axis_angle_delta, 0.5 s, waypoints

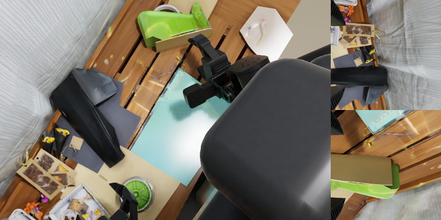R 302 -249 89, 72 -22 -66, 59 -31 75, 94. L 258 222 238, 80 -13 -59, -15 -99 1, 94. Camera 149 90 1193, 10 -14 -99, -80 -60 0

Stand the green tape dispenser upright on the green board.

right position: 6.5 -3.6 0.1; rotation: 0.40 0.90 -0.19 29.9; gripper: 9.4
